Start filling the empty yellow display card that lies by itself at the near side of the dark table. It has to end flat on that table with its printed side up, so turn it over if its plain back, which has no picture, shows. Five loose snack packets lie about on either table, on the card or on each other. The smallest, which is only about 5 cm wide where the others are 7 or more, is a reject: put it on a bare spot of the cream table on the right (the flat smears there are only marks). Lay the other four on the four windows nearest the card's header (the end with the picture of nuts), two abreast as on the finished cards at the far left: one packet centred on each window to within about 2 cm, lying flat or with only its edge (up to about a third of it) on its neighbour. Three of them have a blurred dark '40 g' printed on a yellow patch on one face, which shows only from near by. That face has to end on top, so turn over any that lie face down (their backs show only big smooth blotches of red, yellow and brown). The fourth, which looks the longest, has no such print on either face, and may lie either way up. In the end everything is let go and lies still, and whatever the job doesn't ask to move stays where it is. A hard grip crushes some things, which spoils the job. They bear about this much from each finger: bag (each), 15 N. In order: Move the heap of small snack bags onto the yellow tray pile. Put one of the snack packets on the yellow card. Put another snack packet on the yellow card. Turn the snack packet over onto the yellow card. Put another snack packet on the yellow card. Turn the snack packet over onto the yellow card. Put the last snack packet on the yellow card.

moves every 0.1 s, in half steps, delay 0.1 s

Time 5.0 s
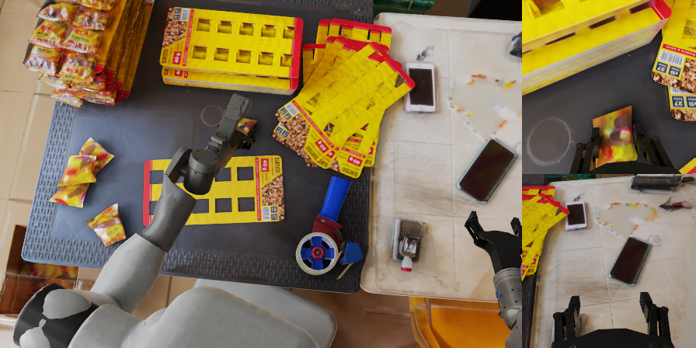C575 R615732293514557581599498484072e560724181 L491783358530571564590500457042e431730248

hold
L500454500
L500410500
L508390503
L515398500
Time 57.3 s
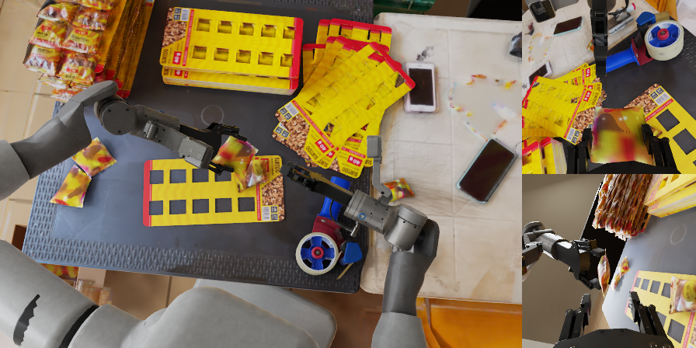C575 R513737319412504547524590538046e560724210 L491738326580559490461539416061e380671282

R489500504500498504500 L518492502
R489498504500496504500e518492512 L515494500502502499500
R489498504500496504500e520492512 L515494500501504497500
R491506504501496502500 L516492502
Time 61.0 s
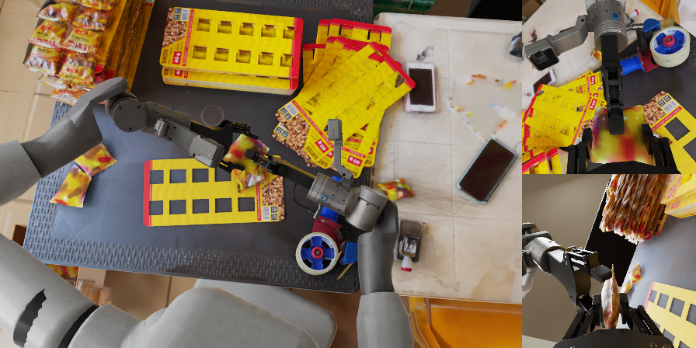C575 R495736326410500544518591538021e558722218 L496736326581558489460541418061e382676283

R500500500500500500494
R500500500500500500494
R500500500500500500494
R500500500500500500495
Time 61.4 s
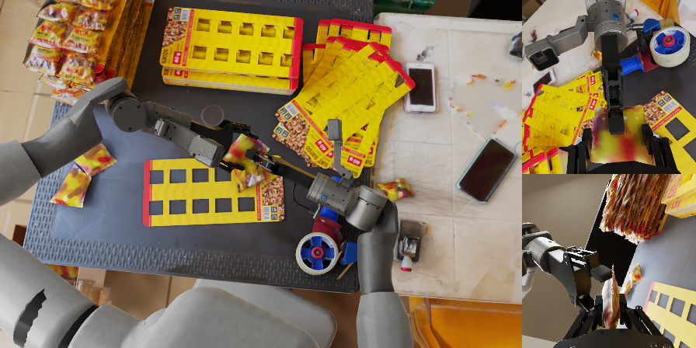C575 R495736326410500544518591538017e558722218 L496736326581558489460541418061e382676283

R500502500499500498495
R500502500499500498507
hold
hold
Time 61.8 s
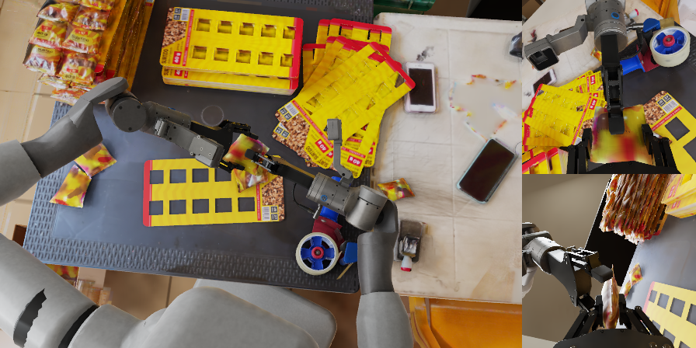C575 R495736326410500544518591538016e558722218 L496736326581558489460541418061e382676283

hold
L500500500502500499514
L500500500502500499511
L500500500500500500508
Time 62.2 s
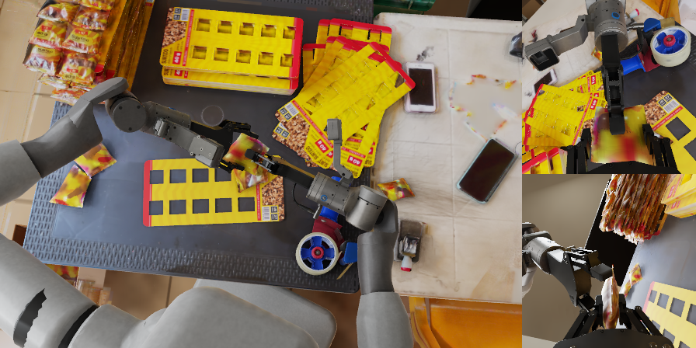C575 R494736326410500544519591538016e558722218 L496736327581558490460541418067e382676283

hold
hold
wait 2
L495490498
L491482495
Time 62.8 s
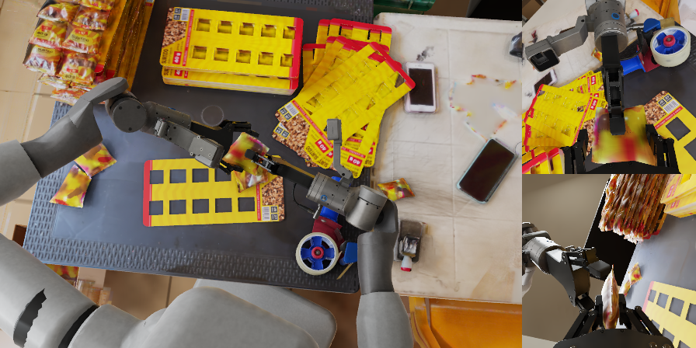C575 R494736326410500544519591538016e558722218 L496736326581558490460541418071e382675283

L488472492
L487472490
Re516496502 L488476492
Re520494501 L491480493
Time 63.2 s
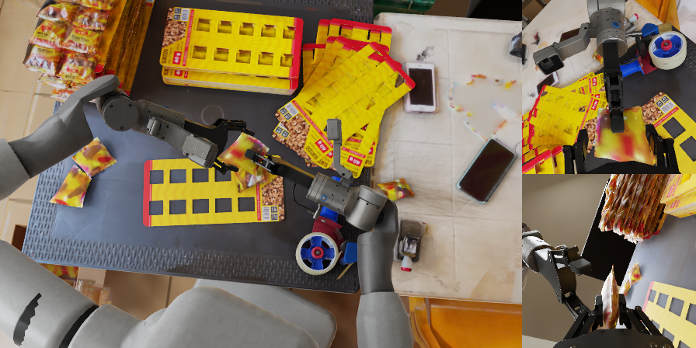C575 R495736326410500544518591537016e558722218 L493731325581558490460541418071e379670282

L493486494
R500498500509500496500 L496490495504498505500
R501498502519500493500 L496490495506494509500
R500500500520500490500 L495488493506494509500
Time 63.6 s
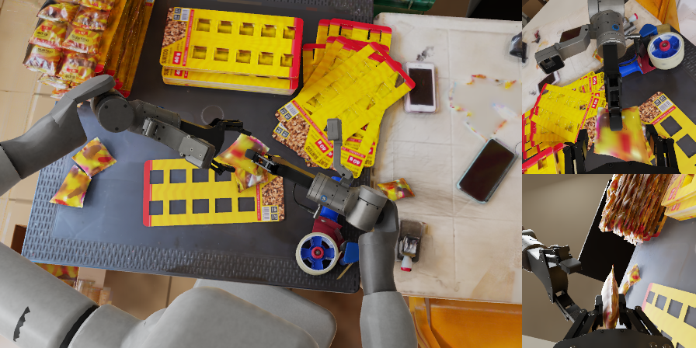C575 R495736326410500544521588542016e560721219 L492728324580560492461541418071e378666281

R502502499520500490500 L493486494507494508500
R501500497520500490500 L495486493507494508500
R500500500551500476500 L498492494504498505500
R500500500585500458500 L501496497
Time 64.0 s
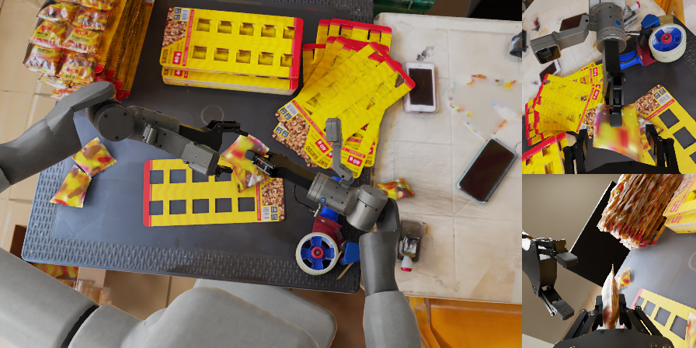C575 R495736326410500545529576558016e562721219 L491726323576564498462543418071e377661279

R499502498593500453500
R501500497594498455500
R501500497592498455500
R502500499592500455500
